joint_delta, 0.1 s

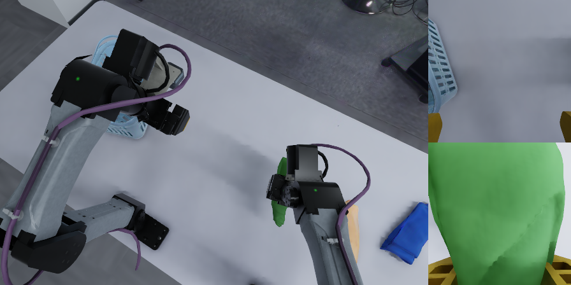R joints 29 84 63 -54 4 15, 271 -93 116, 26 6 -96, 24 -97 0, 45. L joints 6 70 86 -81 3 6, 247 249 270, 42 -1 -91, -1 -100 0, 89. Camera 51 -7 803, 33 20 -92, 52 -86 0

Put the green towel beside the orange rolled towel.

R348454453511440282496 L500500500500500500501
